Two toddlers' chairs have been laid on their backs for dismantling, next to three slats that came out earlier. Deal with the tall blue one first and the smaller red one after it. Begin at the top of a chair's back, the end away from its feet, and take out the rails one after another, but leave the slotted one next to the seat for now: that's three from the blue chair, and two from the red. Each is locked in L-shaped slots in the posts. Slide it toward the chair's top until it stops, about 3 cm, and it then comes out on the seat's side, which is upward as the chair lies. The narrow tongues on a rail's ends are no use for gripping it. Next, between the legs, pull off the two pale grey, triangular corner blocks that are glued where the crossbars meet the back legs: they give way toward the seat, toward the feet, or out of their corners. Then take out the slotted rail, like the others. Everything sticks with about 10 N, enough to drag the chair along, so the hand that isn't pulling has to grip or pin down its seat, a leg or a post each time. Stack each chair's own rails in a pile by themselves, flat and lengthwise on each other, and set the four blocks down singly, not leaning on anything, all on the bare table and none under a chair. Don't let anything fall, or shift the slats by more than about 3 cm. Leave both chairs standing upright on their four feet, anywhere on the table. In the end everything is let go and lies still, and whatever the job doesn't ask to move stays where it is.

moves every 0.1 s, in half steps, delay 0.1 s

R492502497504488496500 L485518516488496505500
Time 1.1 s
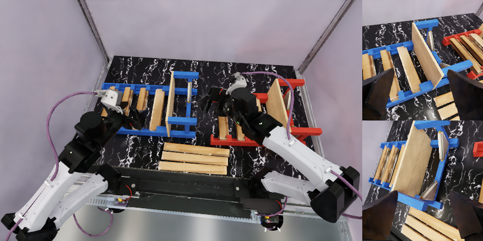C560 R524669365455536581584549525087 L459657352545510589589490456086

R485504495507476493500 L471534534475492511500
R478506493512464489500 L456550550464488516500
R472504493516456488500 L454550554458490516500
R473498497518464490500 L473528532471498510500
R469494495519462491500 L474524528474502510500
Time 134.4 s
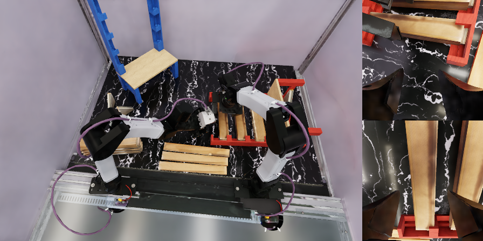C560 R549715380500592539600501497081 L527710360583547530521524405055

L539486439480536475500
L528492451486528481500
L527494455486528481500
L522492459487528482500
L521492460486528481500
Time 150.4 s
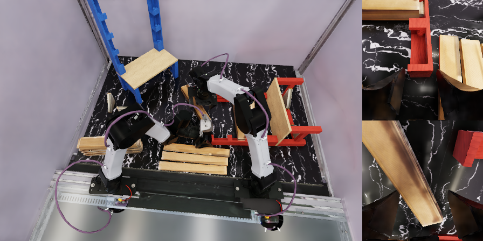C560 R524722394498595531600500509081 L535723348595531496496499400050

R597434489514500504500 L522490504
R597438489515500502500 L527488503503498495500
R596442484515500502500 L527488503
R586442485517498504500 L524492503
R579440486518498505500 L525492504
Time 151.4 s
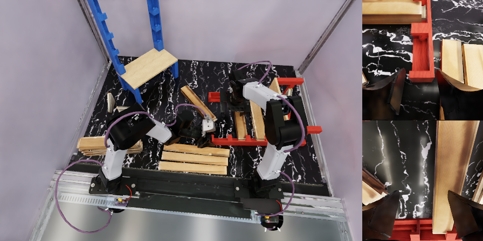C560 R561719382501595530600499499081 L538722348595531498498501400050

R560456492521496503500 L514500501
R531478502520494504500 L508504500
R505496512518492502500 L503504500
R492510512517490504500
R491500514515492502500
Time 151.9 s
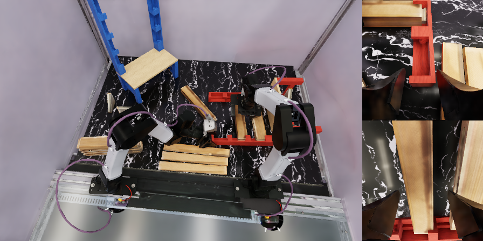C560 R571721379502594533600499496081 L539722348596530498497501400050

R489498518515492502500
R490498519515492502500
R489502515514492504500
R489502512511492503500
R489498512511492503500
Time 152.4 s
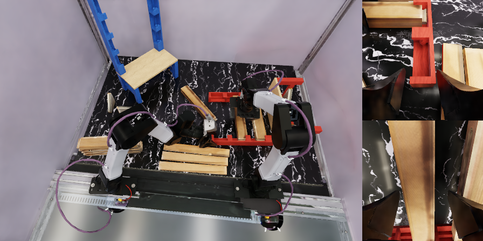C560 R571725379502594534600499496081 L540722348596529498498501400050

R488496513513494502500
R489496512513494502500
R488496511513494502500
R490494506508494500500
R493494501506494500500
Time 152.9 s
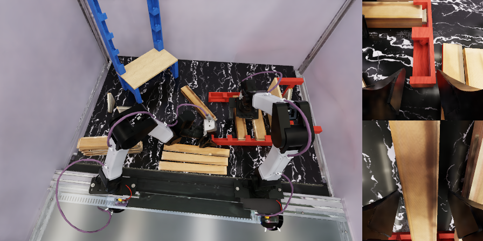C560 R571727381501593537600500497081 L540722348596529498498501400050

R493496495504494502500
R493496495504494502500
R493496495504494502500
R493496495501494501500
R493496493
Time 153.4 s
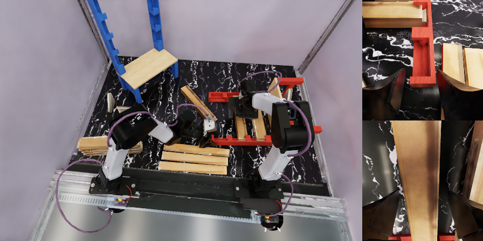C560 R570727382501592539600500497081 L540722348596529498498501400050

R496496493
R496496493
R496496493
R496496493
R496496493
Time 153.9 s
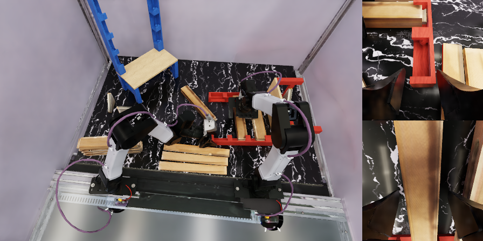C560 R570727382500592540600500499081 L540722348596529498498501400050

R499496493
R500496494
R502496496
R502496496
R501496499
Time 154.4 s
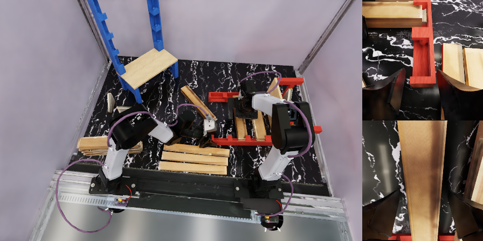C560 R570727381500592539600500500081 L540722348596529498498501400050

hold
R500496503
R501496504
R501496504
R501496507
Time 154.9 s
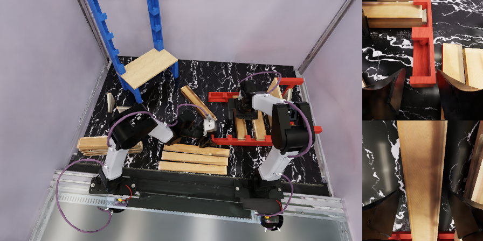C560 R570727380500593538600500500081 L540722348596529498498501400050

R501496507
R502494509506502500500
R505492512508502500500
R505492512507502499460 L499500499499500501460
R505492512507502499460 L500500500500500500460
R505492514507502499460 L500500500500500500462
R503492513508502500460 L500500500500498500466
R503492513508502500460 L500500500500498500466
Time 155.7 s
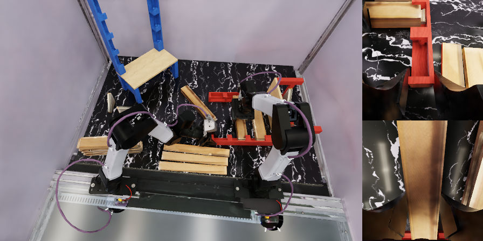C560 R570727380500593538600500500047 L539722348596529497497501400034

R503492513508502500460 L500500503499498501466
R472494514507502507490 L500500503
R440494513506500516490
R443494514506502516490
R416494513507502523490
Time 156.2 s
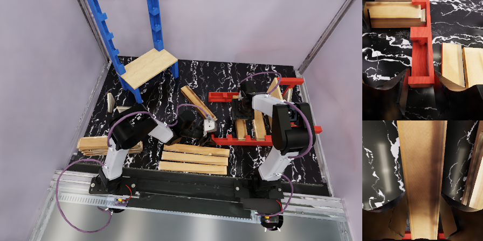C560 R570727380501592539600500500047 L539722348596529497497501400034

R389496513507500532490
R392496513505498530490
R380496513505494536490
R397500511501500534490
R379500511501502540490
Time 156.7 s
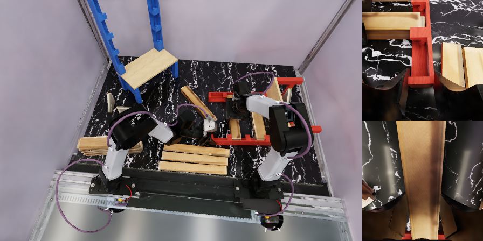C560 R562727380497591541600503500047 L539722348596529497497501400034

R363500512502502544490
R360498512501500547490
R360498512500500551490
R395496508499498541490 L503498497
R423494507498500534490 L504498499
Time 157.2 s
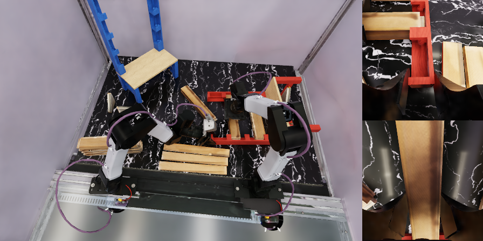C560 R561727381501591542600500499047 L539722348595530497497501400035

R442492506497500527490 L506498498
R442492506497498527490 L504498499
R456492507497498521490 L504498499
R468494507498498515490 L504498499
R478494506498498513490 L506498498
R484494506498498510490 L504498499
R490494506497498508490 L504498499
R495494507497498505490 L504498499
R501494507497498503490 L504498499
R504494504 L504498499
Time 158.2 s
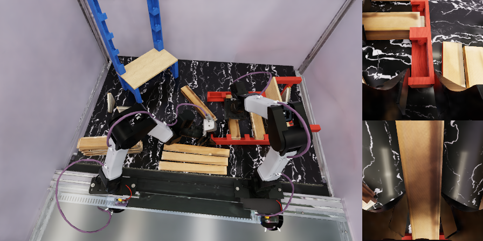C560 R561727381500591542600500499047 L539722348595530497497501400034

R510494505499498499490 L504498499
R508494506
R507494505
R505494506
R505494506
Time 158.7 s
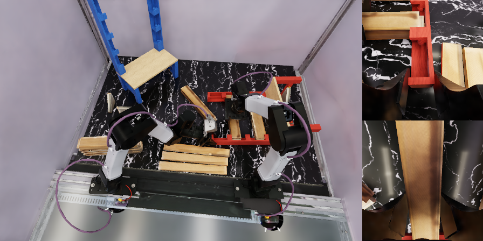C560 R561727381499591542600501500047 L539722348595530498497501400034

R505494506
R505494506
R504494504
R501494507
R500494508
R500494508
R498496510
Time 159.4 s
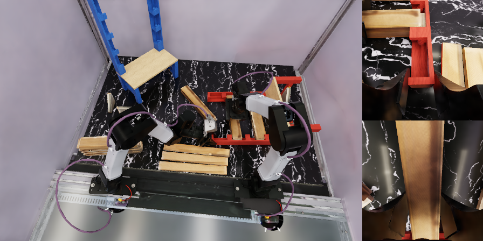C560 R562727380500592540600500500047 L540722348595530498497501400034

R497496511
R497498511
R498498510
R497500508
R498500507
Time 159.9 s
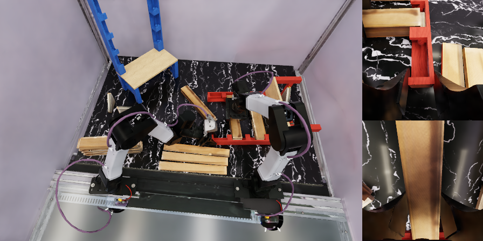C560 R562726380500592540600500500047 L540722348595530498497501400034

R498498507
R500498508
R498498507
R500498506
hold
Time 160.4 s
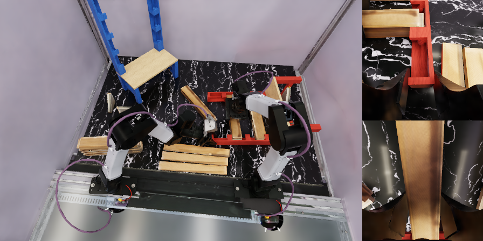C560 R562726381500591541600500500047 L540722348595530498497501400034

hold
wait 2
R501470499
R503438500
R504402499
R507378493
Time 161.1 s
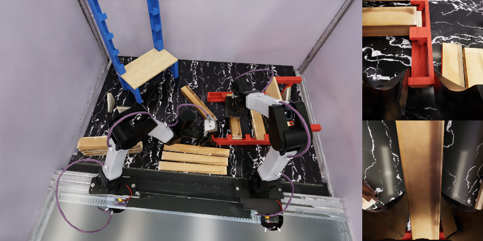C560 R562723383499591541600501500047 L540722348595530498497501400034

R483398496497486500490
R460430501493474498490
R436472506489466497490
R417500506485462498490
R410516507485464498490
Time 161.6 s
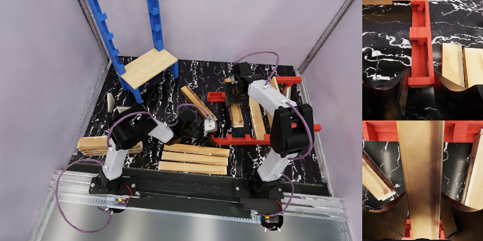C560 R557706390497589546600500508046 L540722348595530498497500400034

R412516509486466499490
R414506515489468499490
R415500519492468500490
R412502519493468501490
R411506515492468500490
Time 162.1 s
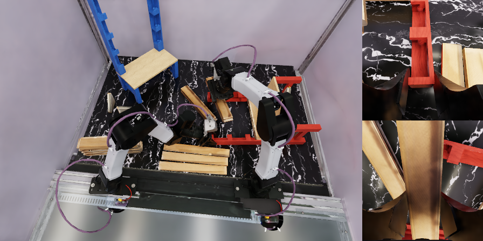C560 R540708397489590542596499528046 L540722348595530498497500400034

R414508512492468500490
R413512510492466500490
R417512509493464498490
R426512504493466498490
R446524497492470500490
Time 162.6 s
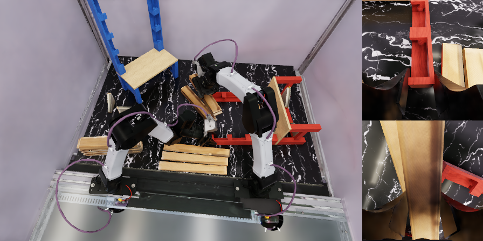C560 R524710405481590540589499545046 L540722348595530498497500400034

R467534487492476500490
R483532481490482498490
R490532482493488498490
R490532482494492500490
R490534482496494501490
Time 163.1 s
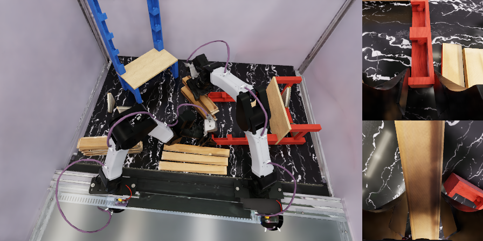C560 R519714406479591536584498554046 L540722348595530498497500400034

R490538482494494502490
R491540478493494501490
R490538480493494501490
R490538480493496501490
R491538478493496501490
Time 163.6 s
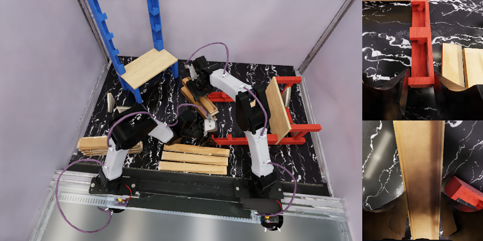C560 R519717406478590537584498554046 L540722348595530498497500400034

R493534477493496501490
R493528477493496501490
R491522478493496501490
R491520478493496501490
R493520477493496501490
